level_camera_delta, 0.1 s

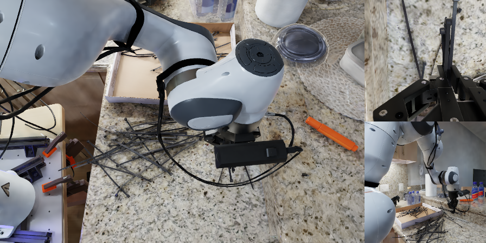R 113 619 243, 1 100 1, -100 1 -9, 12. Camera 705, 0 89 45, 100 1 0

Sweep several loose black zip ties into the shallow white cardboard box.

R494495497499500501488
